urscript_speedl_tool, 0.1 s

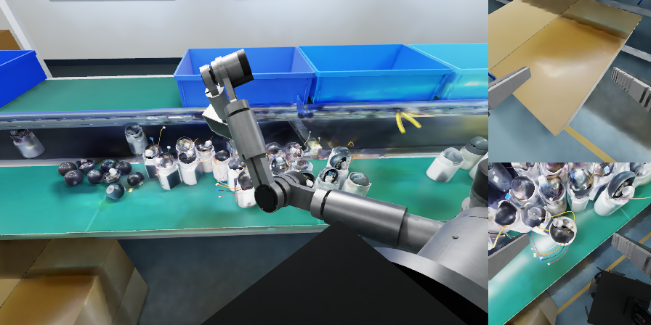R 2 463 589, 25 91 34, 79 0 -61, 92. L -620 803 124, -45 67 59, 82 4 58, 92. Base. Head -35 41. Camera 760, 0 65 76, 100 0 0

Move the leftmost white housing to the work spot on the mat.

speedl(in_tool([-0.023, -0.012, 0.050, 0.00, 0.00, 0.00]), a=5) # right
rq_move(0) # right
speedl(in_tool([0.000, 0.000, 0.000, 0.00, 0.00, 0.00]), a=5) # left
rq_move(0) # left
set_base([0.000, 0.000, 0.00])
set_head([0.00, 0.00])
